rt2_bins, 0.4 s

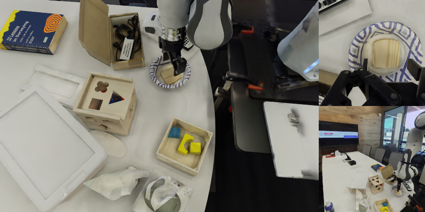R 380 -29 59, -1 -1 -100, -52 85 0, 75. Camera 385 441 679, 4 -44 -90, -100 -7 -1

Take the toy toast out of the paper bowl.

0 128 128 128 128 128 128 38
